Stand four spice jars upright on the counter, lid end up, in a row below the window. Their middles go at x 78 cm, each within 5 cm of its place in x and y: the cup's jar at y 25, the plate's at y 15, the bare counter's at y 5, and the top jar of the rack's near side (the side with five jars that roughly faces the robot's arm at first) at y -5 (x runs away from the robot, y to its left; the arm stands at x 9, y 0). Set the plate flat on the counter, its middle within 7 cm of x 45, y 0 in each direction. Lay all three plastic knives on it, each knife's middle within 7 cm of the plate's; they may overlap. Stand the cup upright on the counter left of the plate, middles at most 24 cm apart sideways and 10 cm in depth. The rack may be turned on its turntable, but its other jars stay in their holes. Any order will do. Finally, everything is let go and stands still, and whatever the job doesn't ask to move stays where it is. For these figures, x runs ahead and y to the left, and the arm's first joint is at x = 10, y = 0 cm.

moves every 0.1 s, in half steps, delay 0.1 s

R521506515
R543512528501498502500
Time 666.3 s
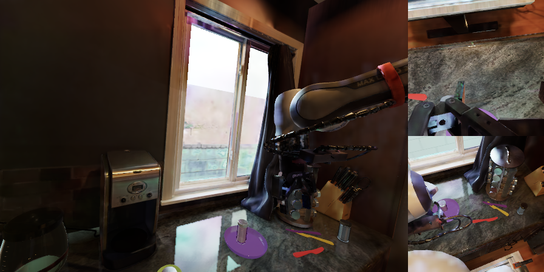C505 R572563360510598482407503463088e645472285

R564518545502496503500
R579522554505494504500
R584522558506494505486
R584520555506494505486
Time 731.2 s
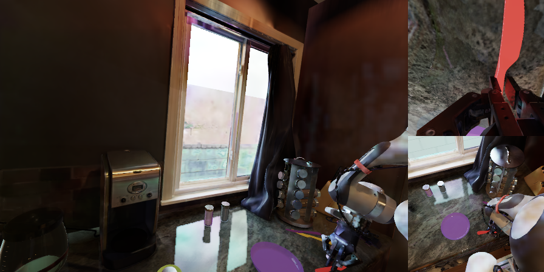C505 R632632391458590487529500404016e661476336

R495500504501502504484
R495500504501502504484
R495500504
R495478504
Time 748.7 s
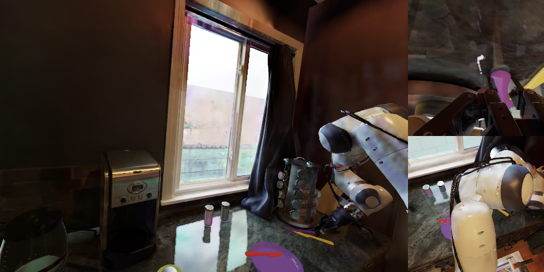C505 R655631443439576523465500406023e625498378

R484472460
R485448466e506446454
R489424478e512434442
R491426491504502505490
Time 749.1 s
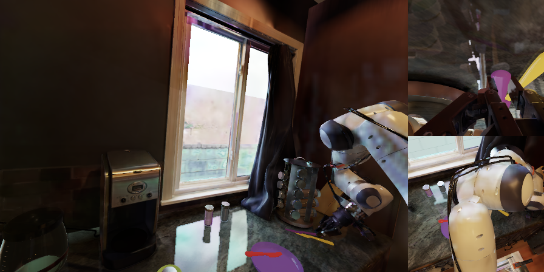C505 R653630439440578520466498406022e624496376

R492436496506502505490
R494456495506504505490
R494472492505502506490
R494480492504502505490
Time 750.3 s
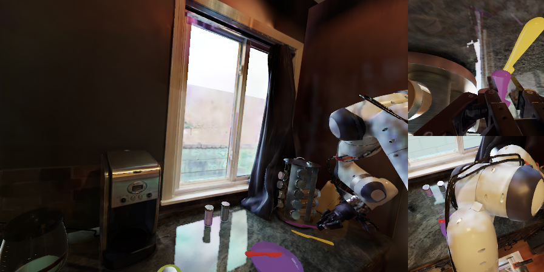C505 R652621438439576523465500406022e626489369

R501504502
R503504500
R503504500
R503504500
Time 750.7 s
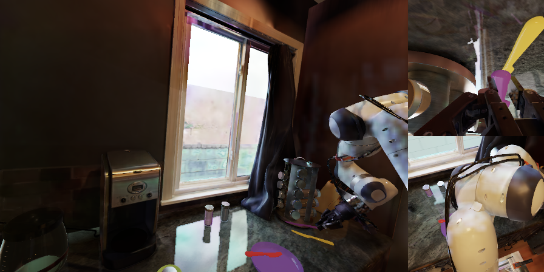C505 R652621438439576523465500406022e626489369

R503504500
R503504500
R501504502
R482502486499496498490
R462502471499492496490
R440498454499488496490
R429494445500486493490
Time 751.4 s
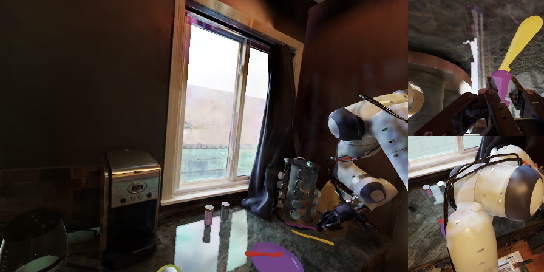C505 R650622436438576521468500405022e625488368

R425488441501484492490
R426482438503484490490e509436417
R427478437503484490490e520434412
R426474438504486492490
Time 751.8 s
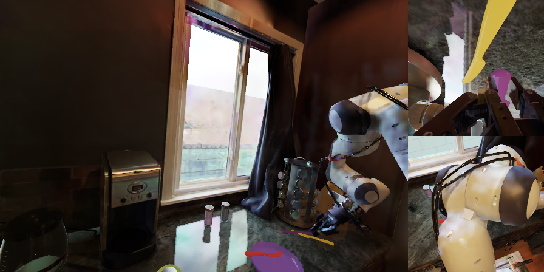C505 R639623428439578515476499403022e621484363

R424472439505486494490
R422474440505484494490
R424476439503484493490
R425478441503484493490
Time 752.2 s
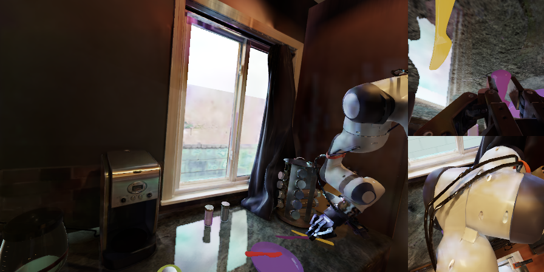C505 R628622419441580510484500401022e622477353

R425478443503484493490
R426478445503486493490
R427478447503486493490
R427478447503486493490
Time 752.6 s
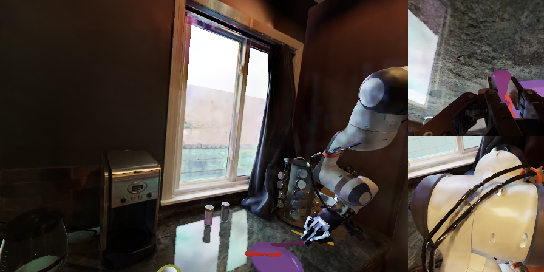C505 R617621410442581504494501400022e625473345

R429482450503488493490
R436484455503490493490
R451486466504492495490
R462494475502494496490
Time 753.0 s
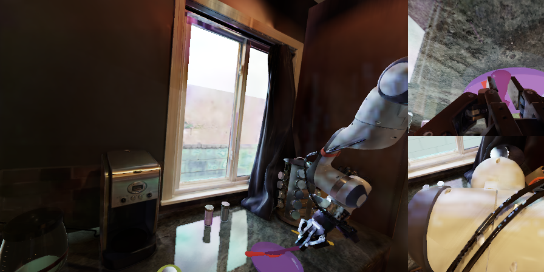C505 R606621401443582500502501400022e627470338

R473500483502496496490
R477504489504498495490
R481506494504498495490
R483506497504498495490
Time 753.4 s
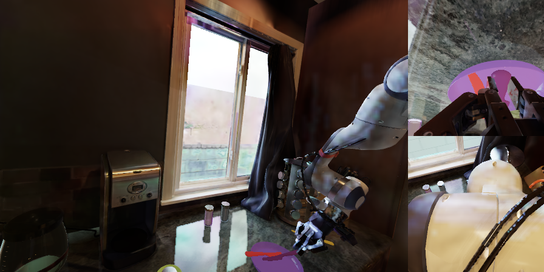C505 R601621397443582497506500400022e627469336

R491510504504500495490
R499514508505500494490
R503520510505500494490
R505524511504500492490
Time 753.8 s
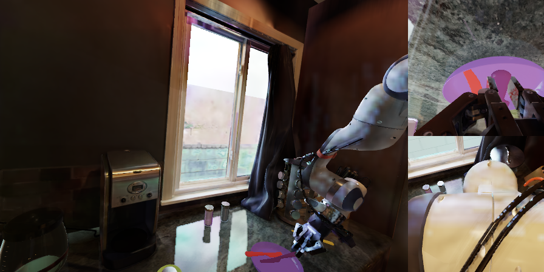C505 R599622395442582497506501400022e626470337

R505520511503500493490
R505514514503500493490
R503508515504500495490
R501504519504500495490
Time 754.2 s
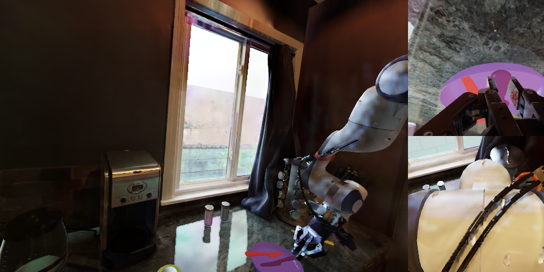C505 R599625394443582497506501400022e624470338

R501502519
R501502519
R503504518
R504504512
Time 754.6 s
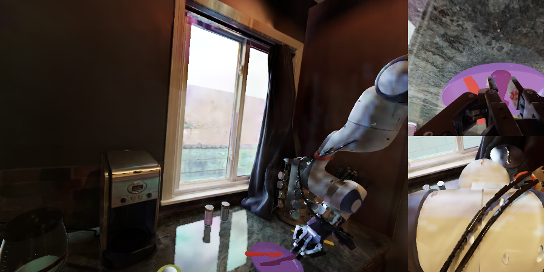C505 R599625396444583498506502400022e624470339

R503502508500502497514
R502502503499502498511
R502500499500502500511
R500498500
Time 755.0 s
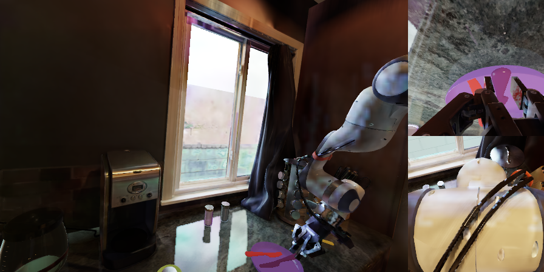C505 R599625397445584498506502400031e623471339

hold
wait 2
R506466501499502498500
R512436506498502497500
R533430518494508492500
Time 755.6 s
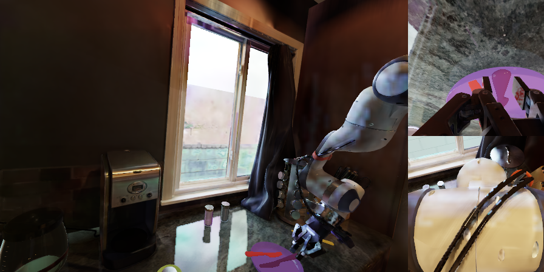C505 R600625397447585498506501400033e624470338

R548434529496514491500
R565452532496520488500
R577470531494522485500
R579486532492522481507
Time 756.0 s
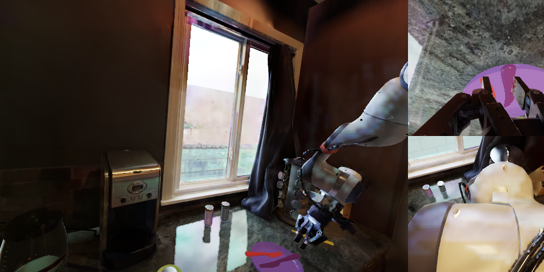C505 R607617403454589498500498400033e632468332

R582494535490520480507
R582498539489520478507
R586502541489520478500
R591508541490522475500
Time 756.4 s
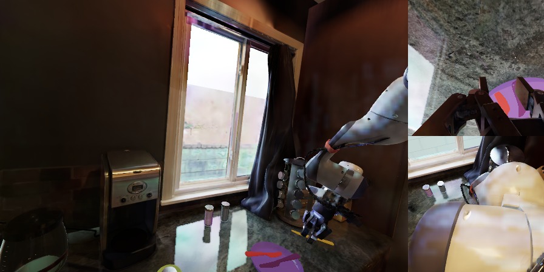C505 R618616409462593500489496401040e633468332

R594512541489522474500
R595514540490522473500
R596514542490520473500
R596512542490520473500
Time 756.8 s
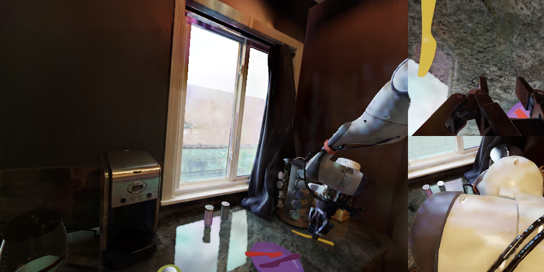C505 R630616415473596501477495403040e631469335

R596512542490522473500
R598512540492522471500
R595514540493522473500
R574514528495516479500
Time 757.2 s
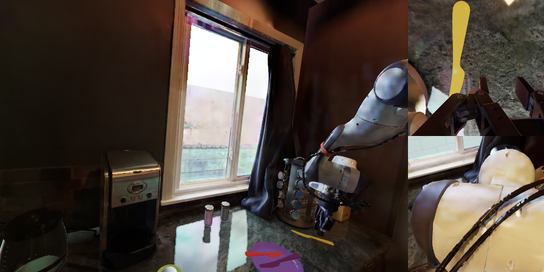C505 R641617422484599502466496406040e628471341

R569514524493514480500
R564514520494512482500
R563514519494512482500
R558512515494510485500
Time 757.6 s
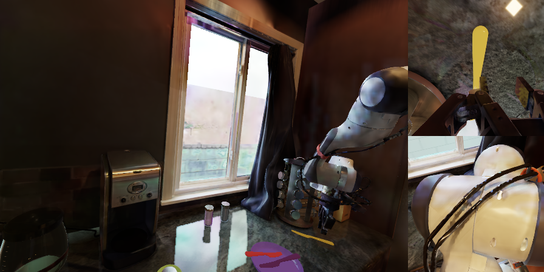C505 R649618427492600502459498409040e624473346

R549516509495508486500e491516531
R539520506496506491500e494516529
R531522502497504492500
R526522501495504494500
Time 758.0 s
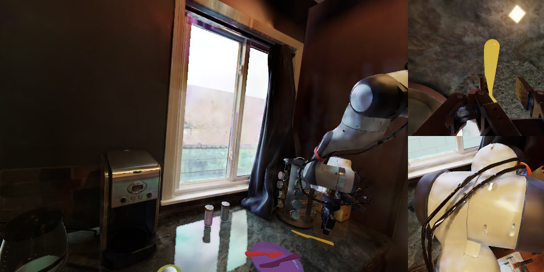C505 R654620429497600501456500410040e622475350

R524522502496504495500
R521522505496504495500
R520518503498504497500
R517514503
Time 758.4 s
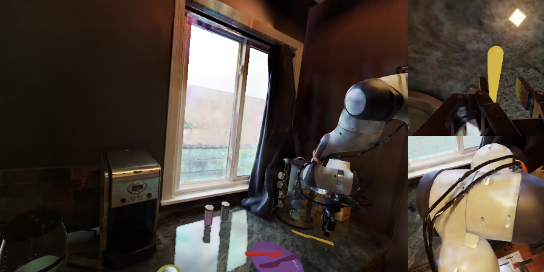C505 R655623429499600500455500411040e621477352

R513510501
R513506501
R512504499
R512504499
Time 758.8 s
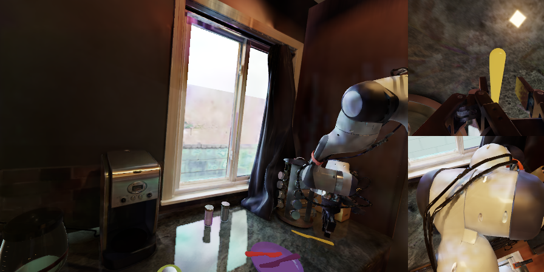C505 R656624430500600500454500411040e620478354

R509504499
R506502498
hold
hold
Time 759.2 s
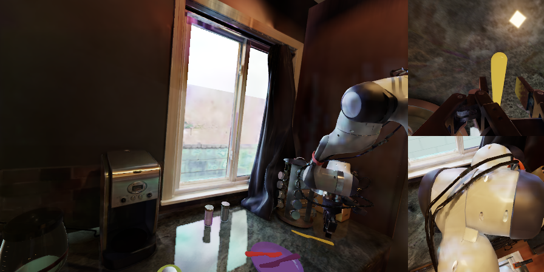C505 R657624429500600500453500412040e621478354

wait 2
R498500497500496500500
R495500494500492500500
R495500494500494500500
R497500492
R500498493
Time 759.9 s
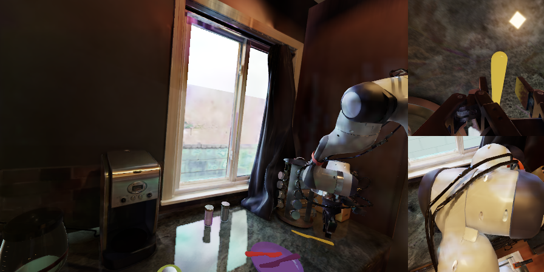C505 R657624429500600500455500411040e621478354

R500498493
R500498493
R500498493
R500498493
R500498493
R498498494
R499498496
R499496498
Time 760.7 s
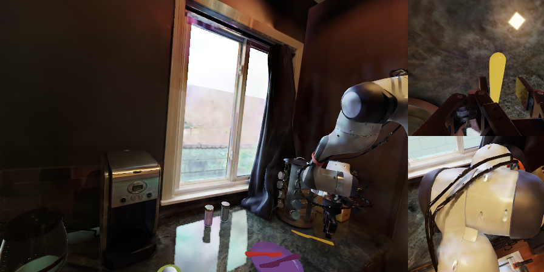C505 R657625429500600499456499410040e621478354

R497496500
R497496500
R497496500
R497496500
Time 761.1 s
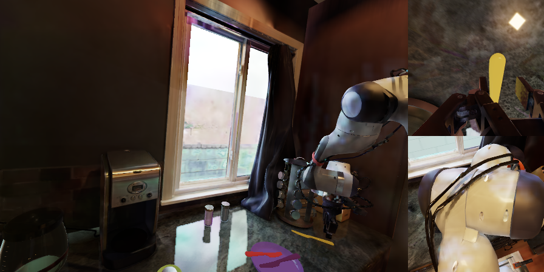C505 R657624429500600500456500410040e621478354

hold
hold
hold
hold
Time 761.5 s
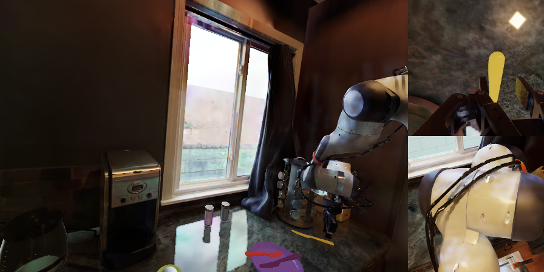C505 R657624429500600500456500410040e621477354

hold
hold
R500500500499498498500
hold
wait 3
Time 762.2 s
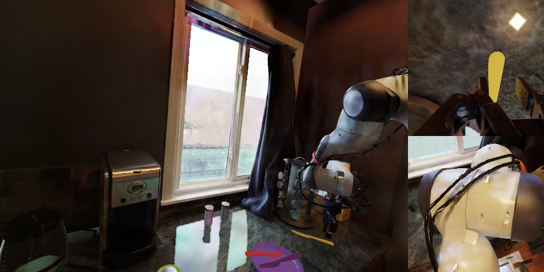C505 R657624429500600500457500410040e621477353

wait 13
R483502490503498508494
R468500483506498515494
R458500479508496519500
R462494485510496517500
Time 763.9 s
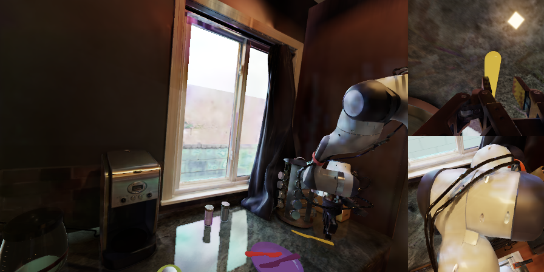C505 R655625427498600499457499410034e621477353

R475490503512496516500
R486488518513496515500
R491488526512496513500
R494488529511498512500
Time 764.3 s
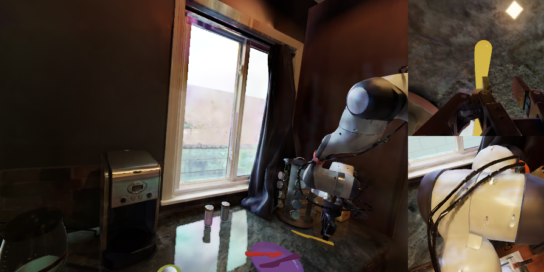C505 R651625426492600501458498409034e622476352

R493490532509498513500
R492490533509496513500
R492492533508496514500
R495494528507496513500
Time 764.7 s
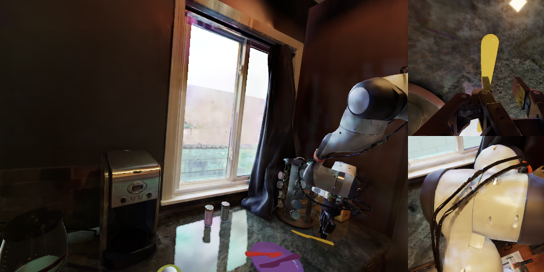C505 R651624429489599505458499409034e623476352

R496496522506496508500
R497498517505496506500
R498500514504498505500
R497500512504498505500
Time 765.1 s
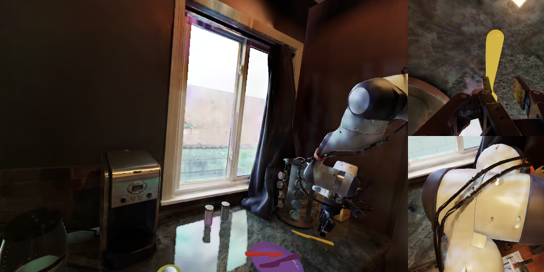C505 R650624430487599506458500409034e624476353

R498500514504498505500
R500500510
R500502507
R502502503
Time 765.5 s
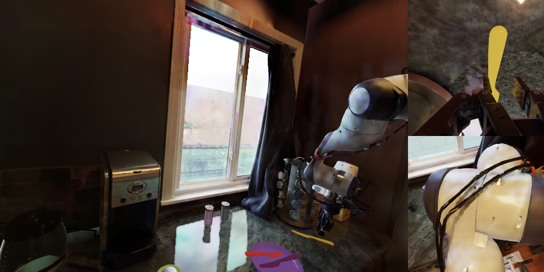C505 R650623431485599507459500409034e624477353

hold
hold
hold
hold
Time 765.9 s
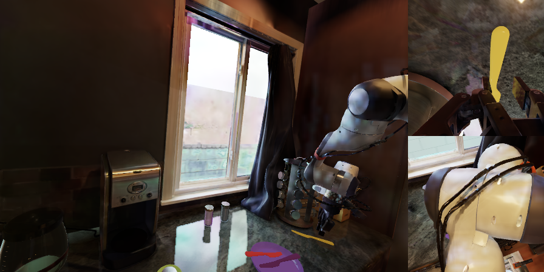C505 R650624432484598507459500409034e625477353

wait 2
R498514501
R498526501500504500500
R501534502
R505534504
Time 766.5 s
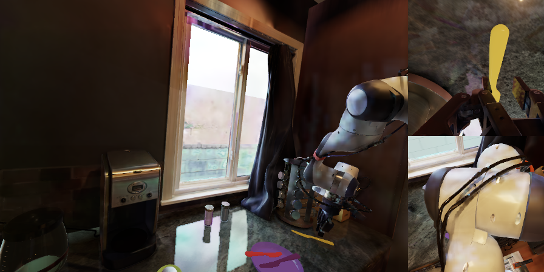C505 R649625431483598507458499409034e624478355

R508530504
R509526506
R509522506
R509520506
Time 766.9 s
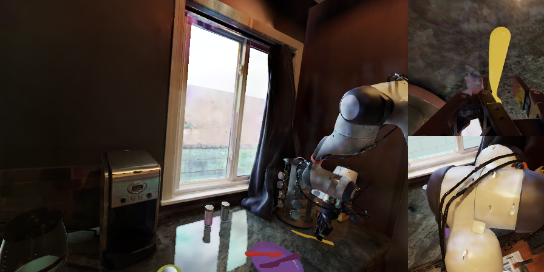C505 R649630431482598506458498409034e623480358

R511514505
R511514505
R511514505
R511510505
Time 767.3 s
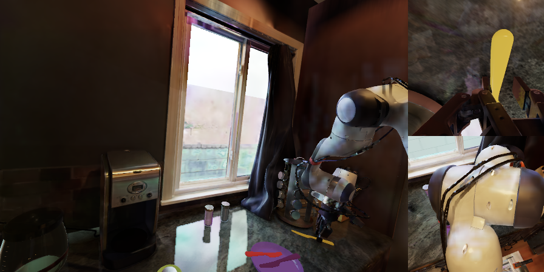C505 R649632431482598506458498409034e623481360

R511506505
R510506503
R510506503
R508506501
R508506501
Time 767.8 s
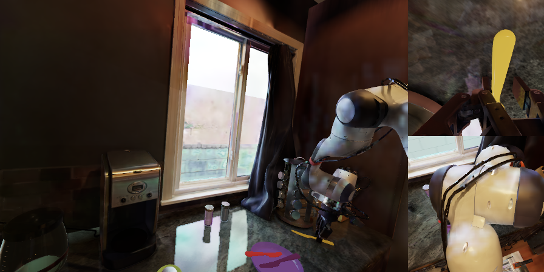C505 R649632432482598507458498409034e623482361

R507506500
R506506498
R505504496
R504504495
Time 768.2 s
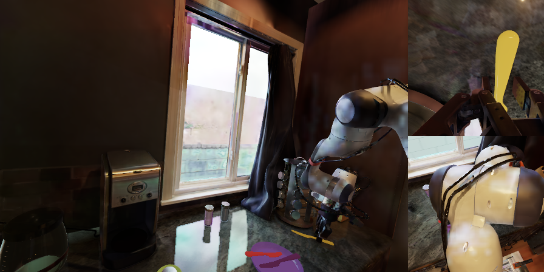C505 R650632432484598508458500409034e622482361

R504504495
R504504495
R504504495
R504504495
R504504495
R504504495
R504500495
R504498495
R504498495
R504498495
R504498495
R504498495
R504496495499502498466
R504496495499502498466
R500500500500500500469
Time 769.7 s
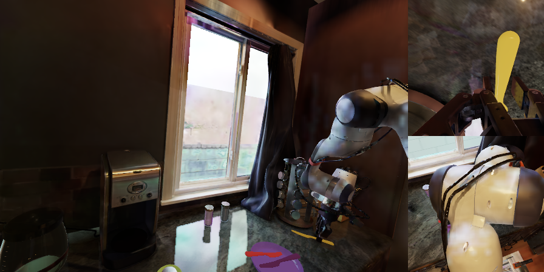C505 R650632433484598508457500410026e622482361

R500500500500500500479
R499506498500500500484
R500506500500500500485
R500504500500500500485
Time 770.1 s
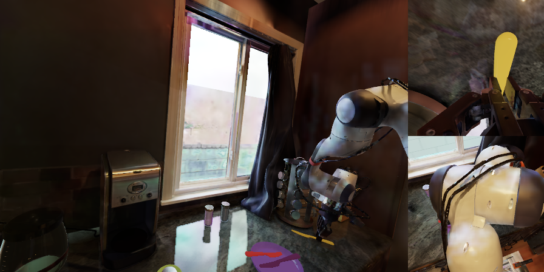C505 R650632432484598508457500410015e623482360

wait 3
R499482498
R500462497
R499446496
R493430497
R480436497
R472446495500504507490
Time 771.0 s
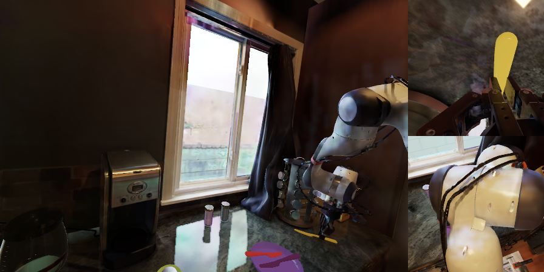C505 R654629433487599507458501409015e623481359

R470460492500502507490
R474470491497502507490
R475474493497502507490
R476474495497502507490
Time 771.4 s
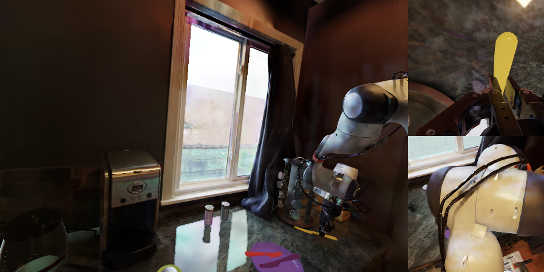C505 R653626432487599508458502409015e624479356

R478476496500502507490
R485480496
R492488496
R498496497
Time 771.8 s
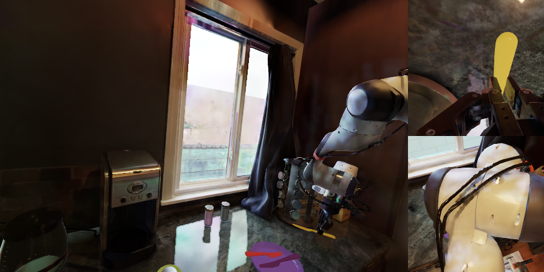C505 R650624432485599507457500410015e624477354

hold
R501504502
R502504503
R502504503
R502504503
R502504503
R502504503
R502504503
R502504503
R496504481492512499490
R488504459483524500490
